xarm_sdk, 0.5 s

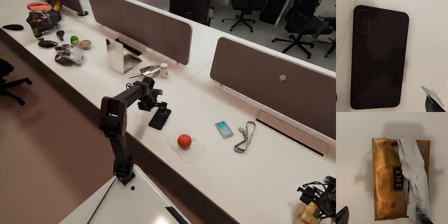R 417 -356 143, 35 -16 -92, -3 -99 16, 65. L 337 438 90, 35 -9 -93, 38 -90 23, 87. Camera -64 -41 868, 45 43 -78, 70 -72 0
right.set_servo_cartesian([417.4, -356.5, 142.5, 170.0, -20.2, 2.0])
right.set_gripper_position(629)
left.set_servo_cartesian([336.7, 438.1, 90.0, 166.3, -16.1, 26.7])
left.set_gripper_position(843)

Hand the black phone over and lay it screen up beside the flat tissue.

right.set_servo_cartesian([417.3, -356.8, 142.5, 170.1, -20.3, 1.9])
right.set_gripper_position(636)
left.set_servo_cartesian([360.9, 433.7, 49.3, 187.2, -16.7, 17.7])
left.set_gripper_position(849)
